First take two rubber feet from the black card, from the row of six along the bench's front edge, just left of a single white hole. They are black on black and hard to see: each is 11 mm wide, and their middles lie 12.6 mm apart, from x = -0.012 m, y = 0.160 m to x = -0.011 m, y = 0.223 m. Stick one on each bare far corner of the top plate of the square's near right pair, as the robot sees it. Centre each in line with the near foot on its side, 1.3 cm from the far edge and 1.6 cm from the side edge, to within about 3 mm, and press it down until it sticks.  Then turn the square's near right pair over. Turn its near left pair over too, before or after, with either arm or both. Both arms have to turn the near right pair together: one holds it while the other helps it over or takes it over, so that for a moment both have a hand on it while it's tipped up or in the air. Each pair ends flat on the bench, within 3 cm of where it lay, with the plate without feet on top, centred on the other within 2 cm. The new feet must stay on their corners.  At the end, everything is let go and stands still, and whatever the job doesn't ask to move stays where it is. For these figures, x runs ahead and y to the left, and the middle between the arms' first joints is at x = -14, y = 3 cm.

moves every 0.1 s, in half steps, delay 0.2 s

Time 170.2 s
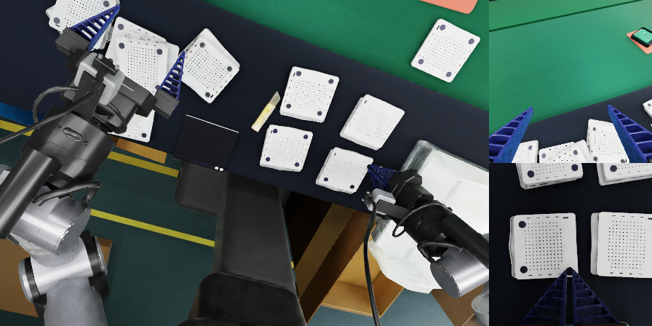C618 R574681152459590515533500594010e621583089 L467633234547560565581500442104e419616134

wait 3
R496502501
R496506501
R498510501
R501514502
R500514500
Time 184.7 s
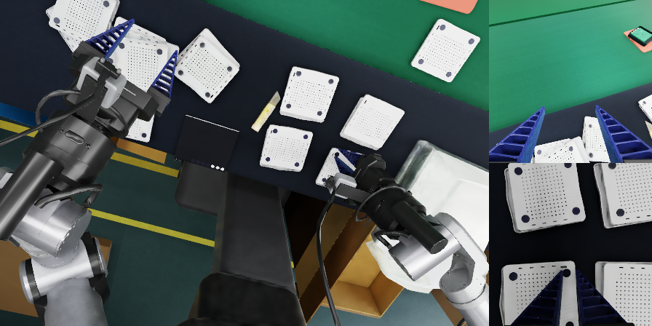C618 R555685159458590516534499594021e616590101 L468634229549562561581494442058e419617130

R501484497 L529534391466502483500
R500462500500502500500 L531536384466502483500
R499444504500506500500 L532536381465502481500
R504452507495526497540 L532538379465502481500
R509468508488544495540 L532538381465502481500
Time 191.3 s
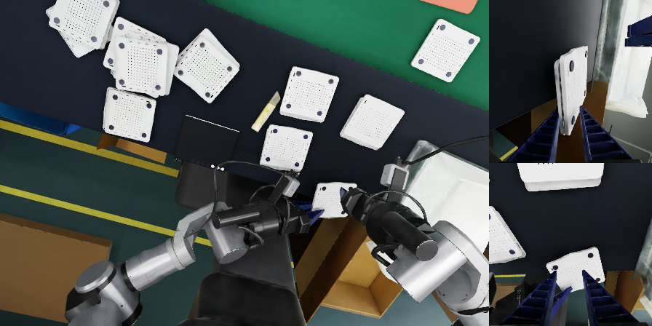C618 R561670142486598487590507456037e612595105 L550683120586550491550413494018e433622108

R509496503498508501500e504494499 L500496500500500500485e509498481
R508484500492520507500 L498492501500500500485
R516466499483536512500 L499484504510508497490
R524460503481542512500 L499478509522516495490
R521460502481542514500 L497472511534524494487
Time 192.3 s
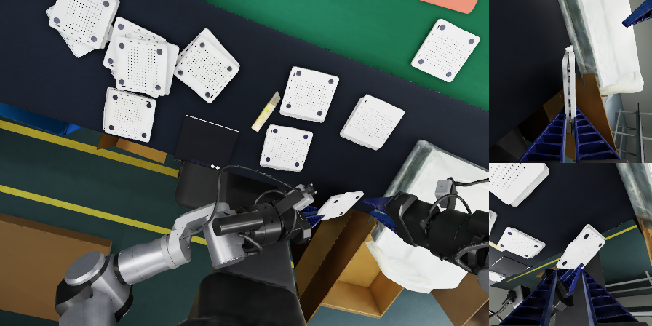C618 R568652142452585479543502410037e620584097 L549672125586548483532423444012e428621121

R508478498481544512500 L494484529543534489490
R501486496481544514500 L494484529543534489490
R491500490479542515500 L494484529543532489490
R486510488479542515500 L494486529543532491490
R479514488481540514500 L496486528541530491490
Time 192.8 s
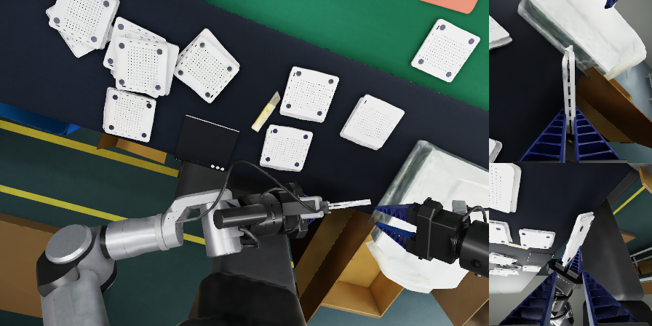C618 R568648141436575486509489401037e621582089 L548668132585548477506448415012e426619138

R479518486483538512500 L496484526539530490490
R482512489488526510500 L497488518527522494490
R489508491494514506500 L498494513518514497490
R496504499497506503500 L499496503508506498490
hold
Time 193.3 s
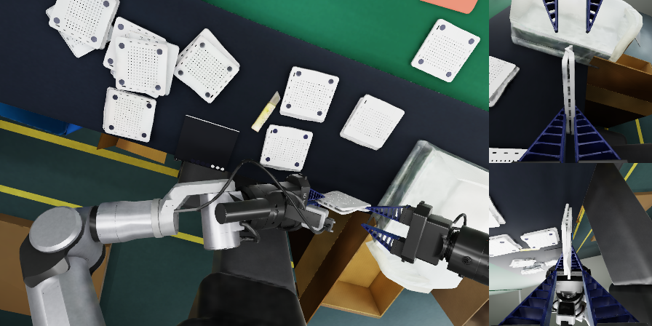C618 R564651138426567496483476404037e620583080 L547666138582550472483476404012e426614150

Re504492501
Re504492499
hold
hold
hold
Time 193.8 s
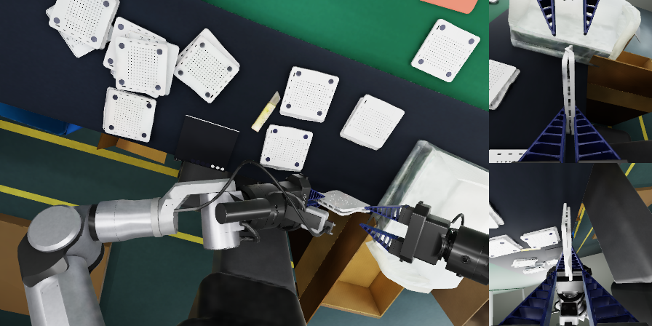C618 R563651139426567496483476404037e620584080 L547666138582550473483476404012e426614151

R493506498
R485512498
R472524498
R464532499
R470526497
R479518498
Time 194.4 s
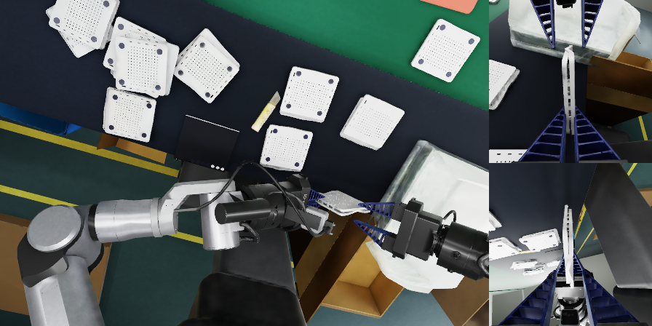C618 R559656138426567496483476404037e619586080 L547666138582550473483476404012e426614151

R489508499500500500463
R496502499500500500463
R498500501500500500478
R497500499500500500490
R499500498499500498491
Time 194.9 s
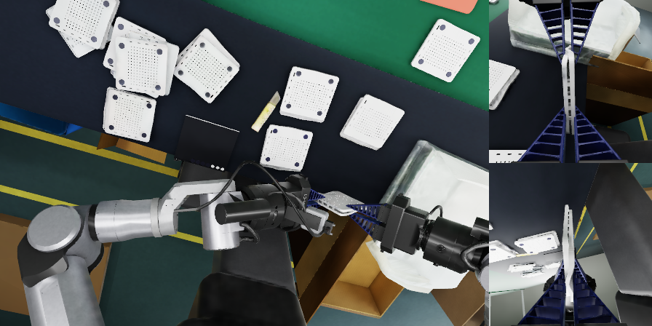C618 R556658138426567497483476404011e618588081 L547666138582550473483476404012e426614151

R499500498499500498491
hold
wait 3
L500500500500500500522
L500500500500500500522
L500500500500500500516
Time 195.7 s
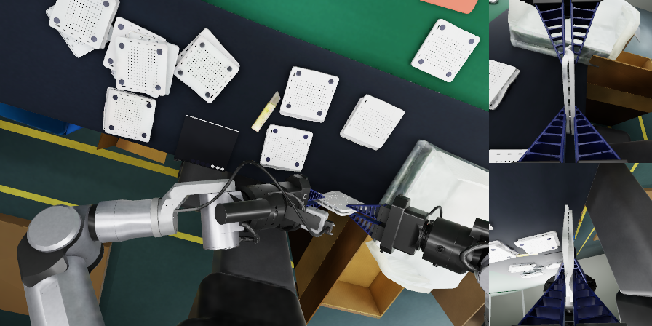C618 R556658138426567496483476404011e618588081 L547666138582550473483476404023e426614151

hold
hold
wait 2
L490494503
L481488506
L458476513
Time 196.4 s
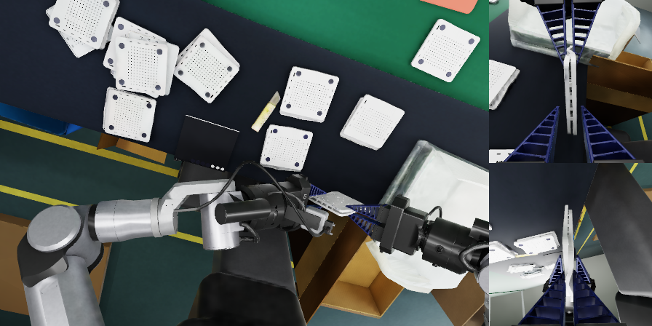C618 R556658138426568496483476404011e618588080 L546665138582550473483476404032e423612152

L441464518
R501502502507502496491 L433478512482488503516
R501506502514502490491 L433496500466476506516
R497512499525504480491 L436514490459470510509
R496514501535506470491 L444518488457468511500
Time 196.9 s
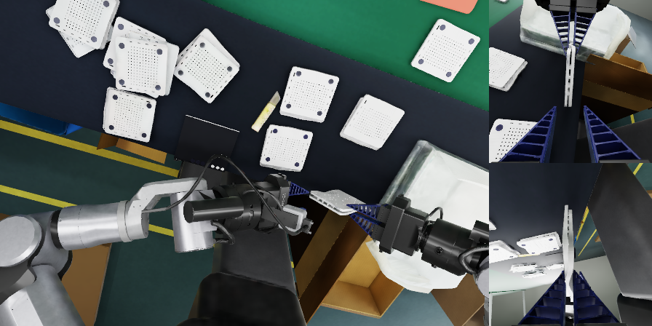C618 R557660139431572503480485403010e619584076 L530661141584548474495460408047e411604150

R492512496538504467491 L446518487457466511500
R491512497542504466491 L444520488457466511500e460480452
R490514495542506466491 L444520488457468509500
R485512492541506469491 L443522490457468509500
R486512494542504468491 L443524490457468511500
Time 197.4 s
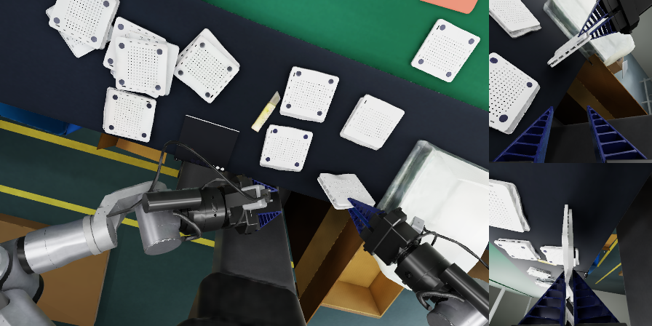C618 R558664140457584533476525406010e615579061 L518664138586546480521431431048e401599141

R487512498544506466491e389558379 L444524488455468512500
R491512499544510466491e357556375 L444524488457468511500
R494514495544510466491e340538388 L442526489457468511500
R495524497538510467491 L454544485459470510500
R496536499535510470491 L464562484464472511500
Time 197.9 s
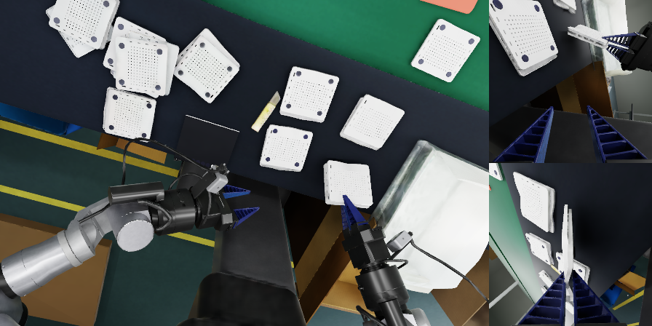C618 R557668142489570571490570429010e589588038 L503671135587548488545413478048e396596129

R499532503525506480491 L491570486477482507500
R499530498513504488491 L513574488492494502500e540554467
R501514502508502491491 L518552490e535544477
R499508498 L507536496
L502518499
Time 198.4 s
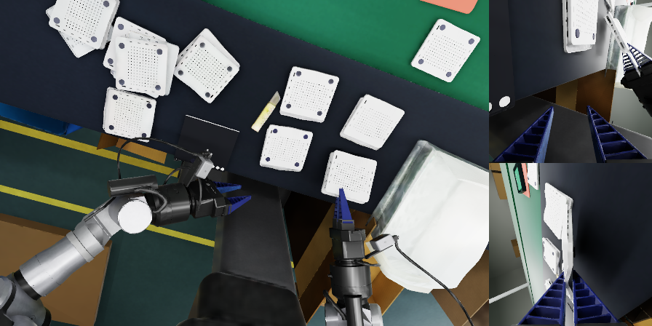C618 R557673142501557582499582443010e566593030 L503685132586549491549413494048e400601122

L502504499
hold
hold
R500508500500500500508
R499516498
R500526492
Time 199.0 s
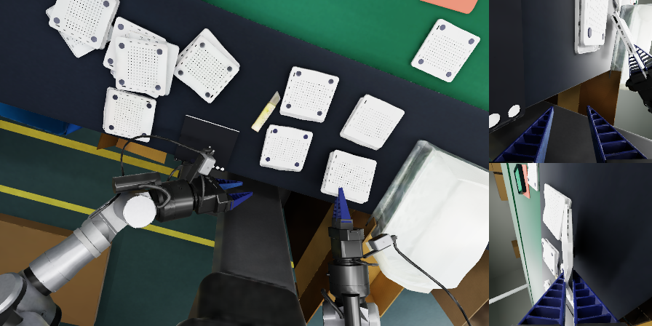C618 R557674142501557582499582443011e564594030 L503687132586550491549413494048e402604121

R500532485
R500542481
R500546479496500499508
R501540483
R502536485494500500508
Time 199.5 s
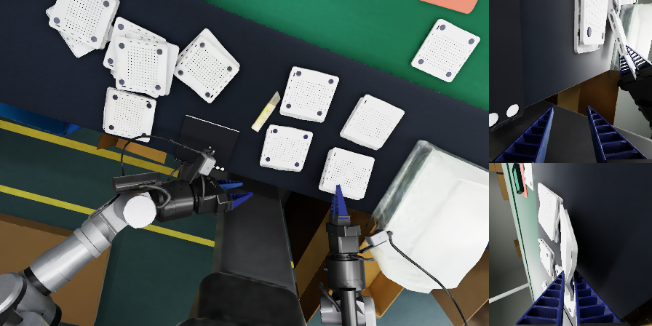C618 R556679141501555583499583445016e563596031 L503687132586550491549413494048e402604121

R502524487
R501514489496500499508
R500510492
R500510492
R500510492
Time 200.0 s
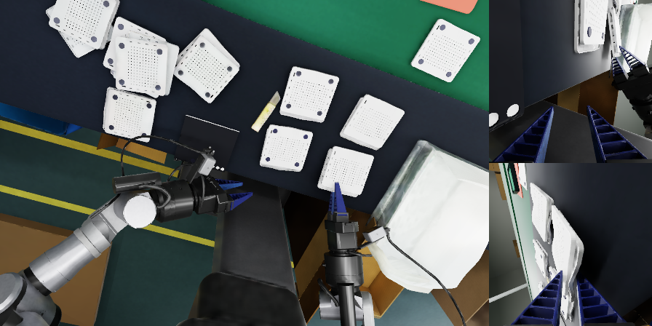C618 R557682141501556583499583444020e563597032 L503687132586550491549413494048e402604121

R500510492
R500510492
R500508492
R500506494
R501504496
R501504496
R500504494498500501514
R500502492498500501510
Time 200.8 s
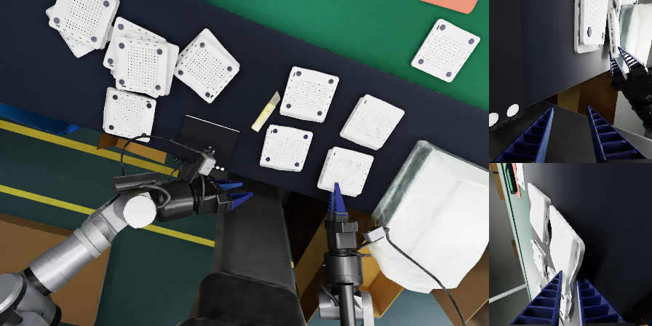C618 R557683140501556583499583444021e563597032 L503687132586550491549413494048e402604121

R499494490503500501505
R499498482
R501498475
R501498470
R501498468
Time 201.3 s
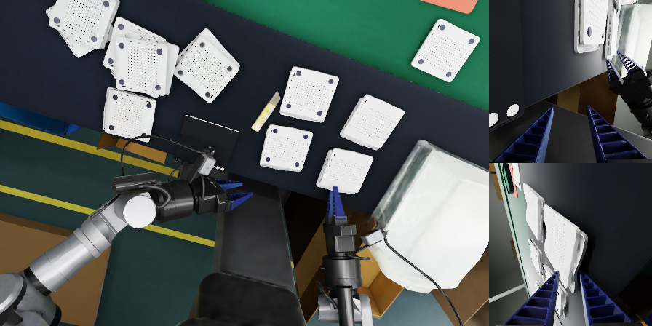C618 R556684134501557582498582443030e562594030 L503687132586550491549413494048e402604121

R500496466
R501470477
R502444487
R486440523493482490540
R471454549482466483540
